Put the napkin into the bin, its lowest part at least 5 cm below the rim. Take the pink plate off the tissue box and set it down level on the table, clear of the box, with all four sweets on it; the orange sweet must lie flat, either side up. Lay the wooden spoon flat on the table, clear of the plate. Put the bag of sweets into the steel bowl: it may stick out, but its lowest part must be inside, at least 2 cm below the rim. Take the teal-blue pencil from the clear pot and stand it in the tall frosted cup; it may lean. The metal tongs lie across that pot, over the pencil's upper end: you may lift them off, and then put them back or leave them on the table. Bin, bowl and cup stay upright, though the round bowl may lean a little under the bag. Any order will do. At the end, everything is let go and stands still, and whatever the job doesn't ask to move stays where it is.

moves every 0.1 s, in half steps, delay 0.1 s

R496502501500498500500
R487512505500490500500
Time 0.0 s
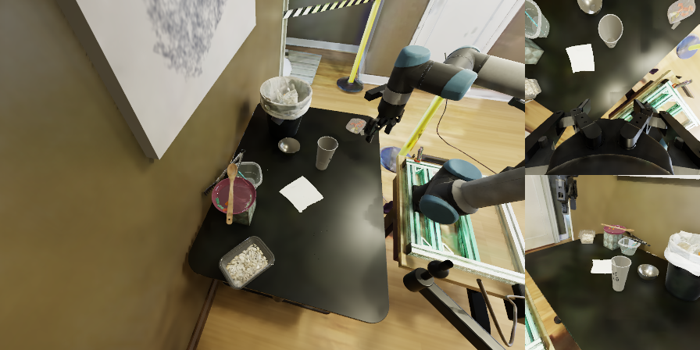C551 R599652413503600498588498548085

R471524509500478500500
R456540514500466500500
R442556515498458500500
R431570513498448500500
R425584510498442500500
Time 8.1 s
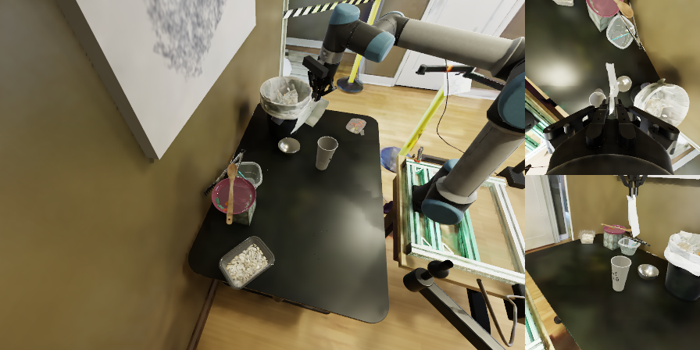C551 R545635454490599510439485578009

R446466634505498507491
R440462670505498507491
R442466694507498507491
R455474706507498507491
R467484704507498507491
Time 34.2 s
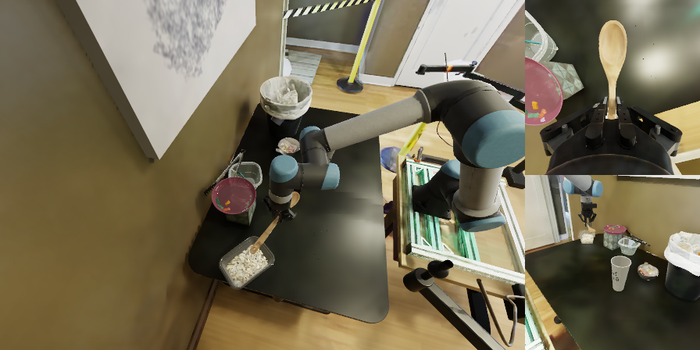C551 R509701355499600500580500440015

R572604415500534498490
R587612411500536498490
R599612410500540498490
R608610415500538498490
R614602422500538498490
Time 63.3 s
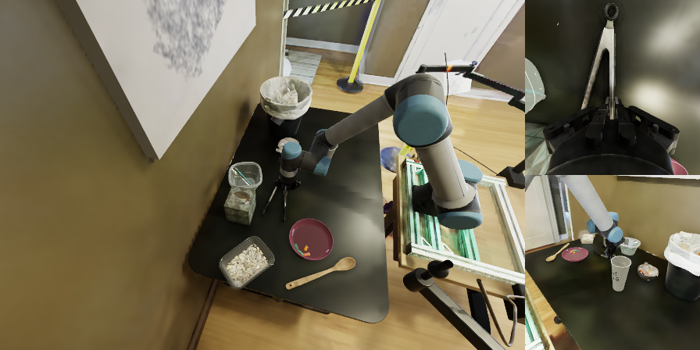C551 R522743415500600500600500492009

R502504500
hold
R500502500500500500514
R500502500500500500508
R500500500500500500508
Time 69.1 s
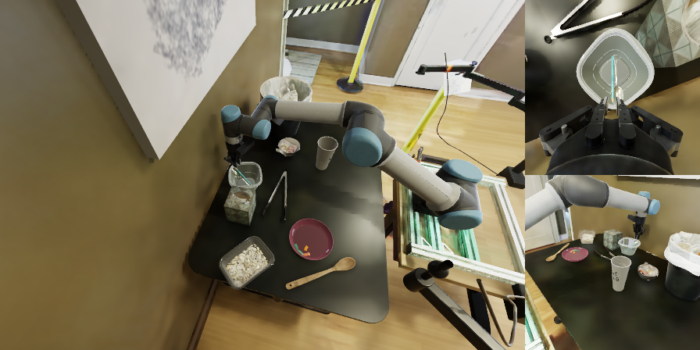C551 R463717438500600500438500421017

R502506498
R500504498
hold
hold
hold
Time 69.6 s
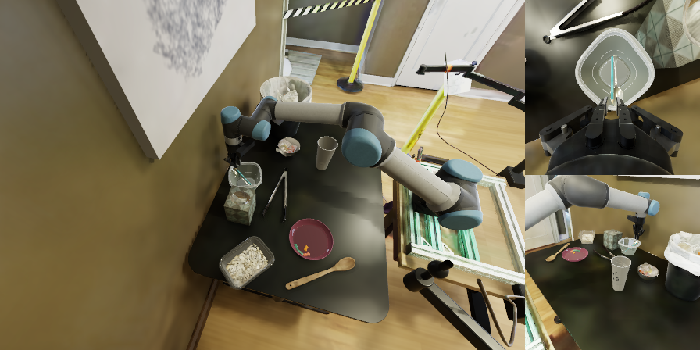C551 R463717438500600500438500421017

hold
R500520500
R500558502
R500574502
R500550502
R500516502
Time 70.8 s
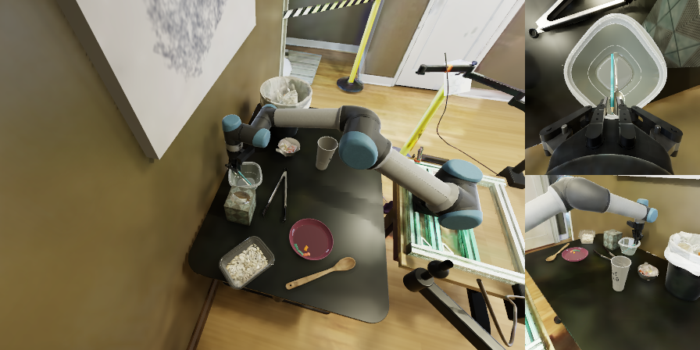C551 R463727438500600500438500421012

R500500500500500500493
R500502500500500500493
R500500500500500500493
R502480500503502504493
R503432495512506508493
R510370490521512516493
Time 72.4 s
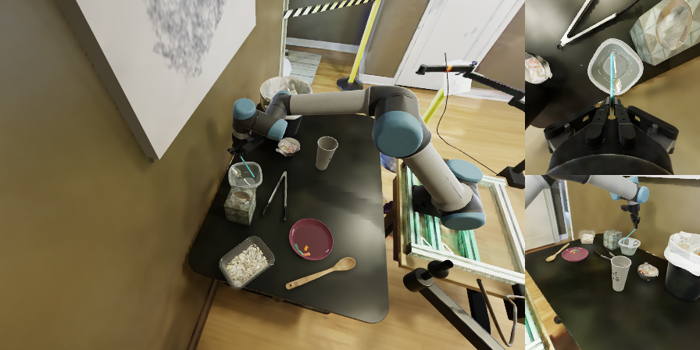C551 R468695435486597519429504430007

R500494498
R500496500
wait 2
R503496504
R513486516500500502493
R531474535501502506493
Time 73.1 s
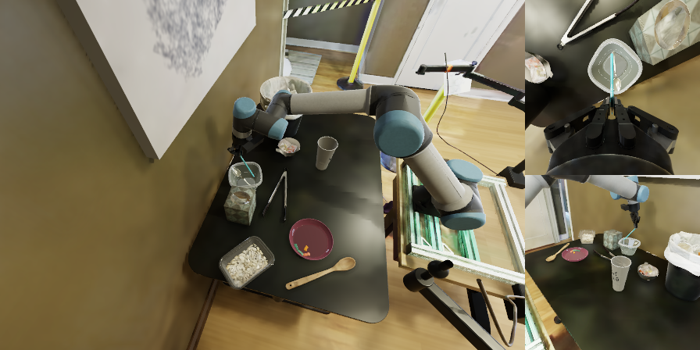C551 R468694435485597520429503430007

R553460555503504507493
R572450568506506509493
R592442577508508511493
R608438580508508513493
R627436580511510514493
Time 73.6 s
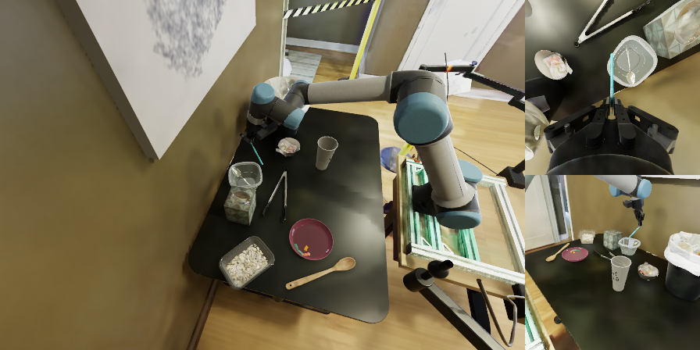C551 R482684448479595524426501433007

R642438575513510514493
R657444568513510514493
R667450556515510514493
R673456545515512514493
R675464531516512511493
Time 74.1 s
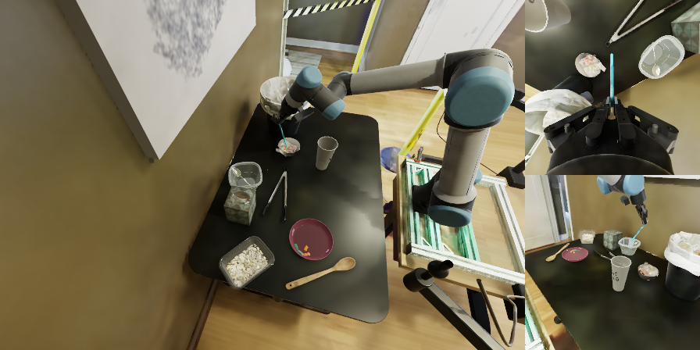C551 R516670463471589536421499439007

R670474519516512511493
R664486506516510509493
R652492498514510510493
R637500491513508506493
R616504487511508506493
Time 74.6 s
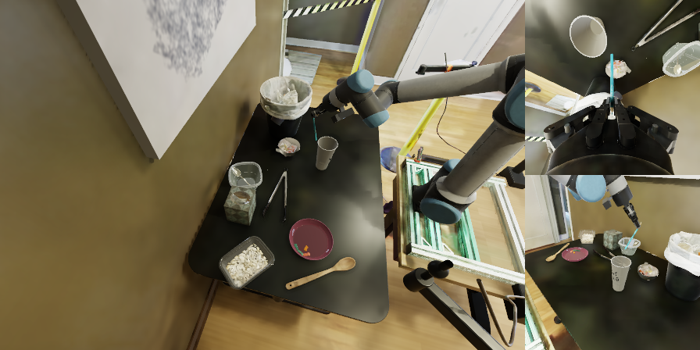C551 R554665465467581549416499445007

R595508484509508504493
R571508487507506503493
R543508492
R520506498
R506504501
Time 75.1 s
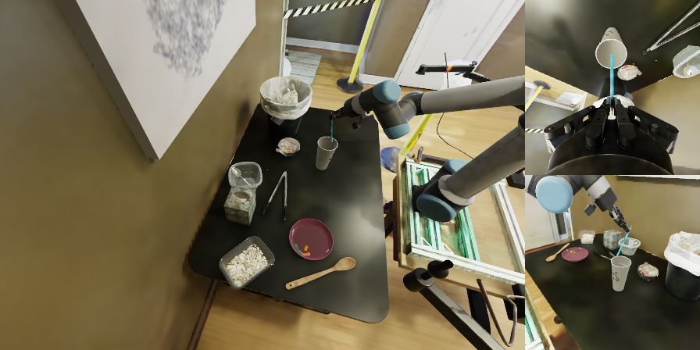C551 R571666462467577555414500449007

R502504502
R502506500
R502504500
R502504500
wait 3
R499512504
R492538510
R487576517
R483608519
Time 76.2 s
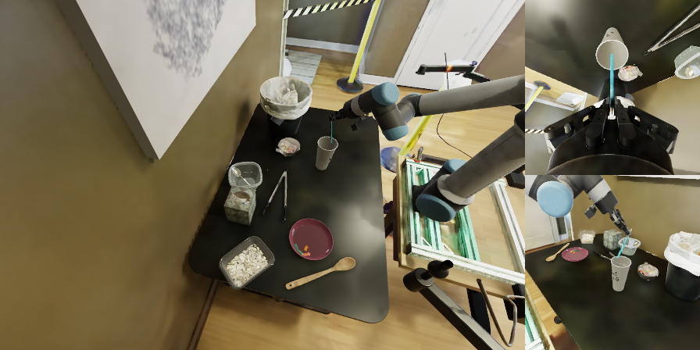C551 R570670463467577555414500449007

R487630517
R494638509
R502634502
R509618494
R511594492
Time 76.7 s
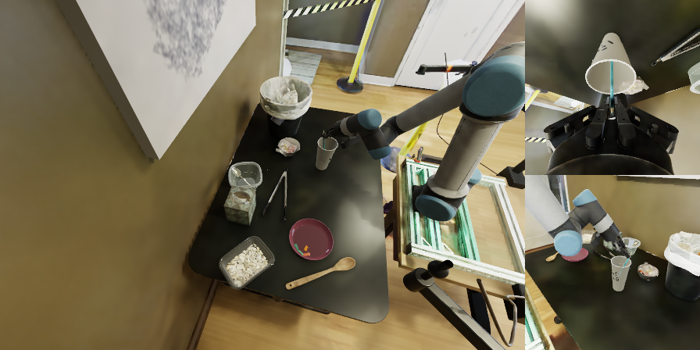C551 R569698466467577555414500449007

R509560492
R503528495
R502508498
hold
hold
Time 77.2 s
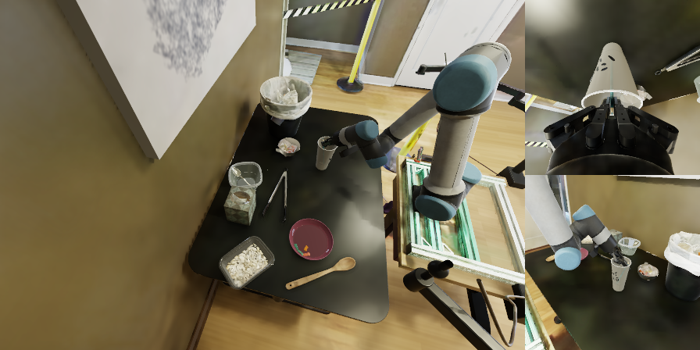C551 R570708465468577555414500449007

hold
hold
R500502498500500500514
R500500500500500502506
R500500500500500502506
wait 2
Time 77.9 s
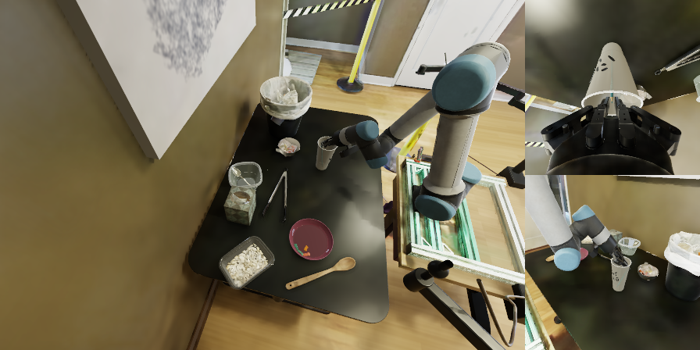C551 R570708464467576555414499449013

hold
hold
R500486498
R502448489
R508402478
R518372468
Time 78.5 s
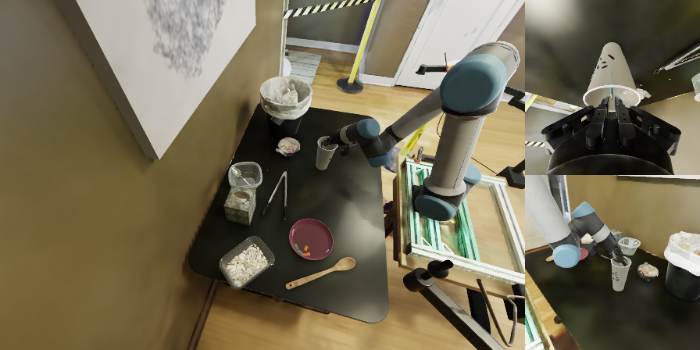C551 R570703463467577555414500449013

R524378463
R521412470
R509458484
R503488495
hold
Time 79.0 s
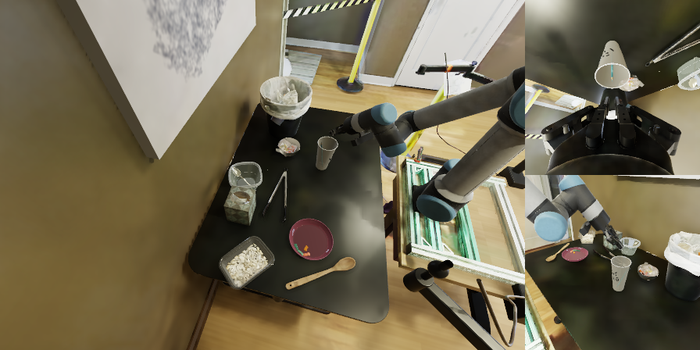C551 R574684458467577555414499449013

hold
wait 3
R500498500500500500540
R500498500500500500540
R500498500500500500540
R498498500500500500540
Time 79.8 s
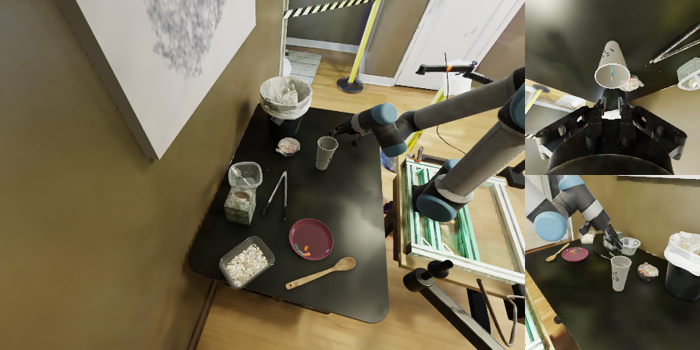C551 R574684457467577555414500449032

R498500500500500500540
R498500500500500500534
R500500500500500500522
R500500500500500498510
hold
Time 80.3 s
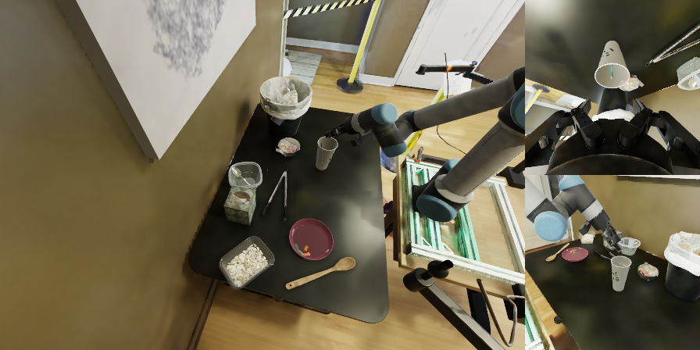C551 R574684457467577555414500449084

hold
hold
hold
hold
hold
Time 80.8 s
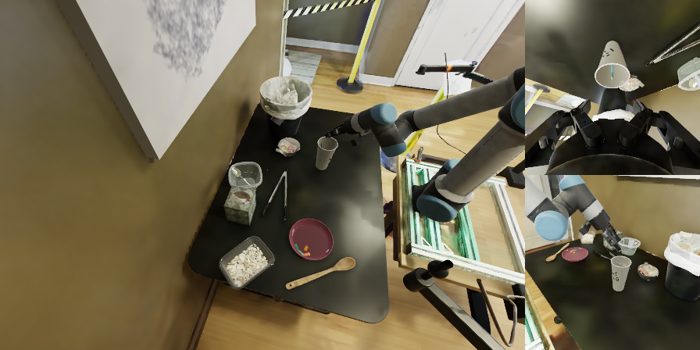C551 R574684457468577555414500449085

hold
hold
hold
hold
hold
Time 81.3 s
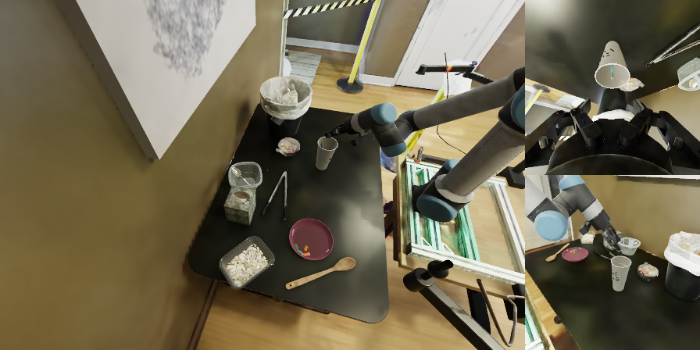C551 R574684457468577555414500449085

hold
hold
hold
hold
hold
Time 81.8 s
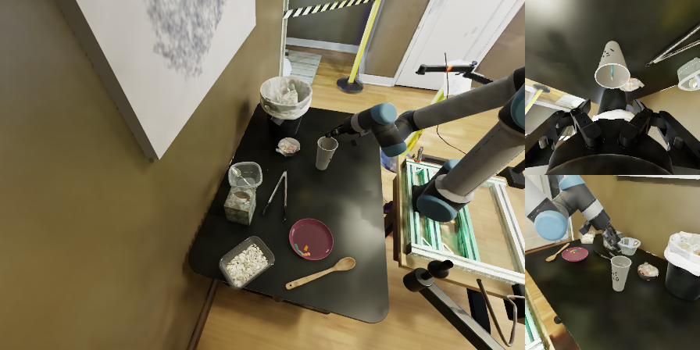C551 R574684457468577555414500449085

done
